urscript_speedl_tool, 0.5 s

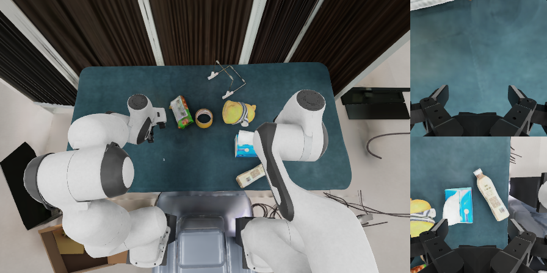R 258 855 286, 0 100 -1, -5 -1 -100, 85. L -269 1089 426, -8 100 5, 19 6 -98, 85. Camera 1169, 0 94 34, 100 0 0

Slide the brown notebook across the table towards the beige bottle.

speedl(in_tool([0.000, 0.000, 0.000, 0.00, 0.00, 0.00]), a=5) # right
rq_move(0) # right
speedl(in_tool([-0.118, 0.024, 0.012, -0.01, -0.03, -0.02]), a=5) # left
rq_move(0) # left
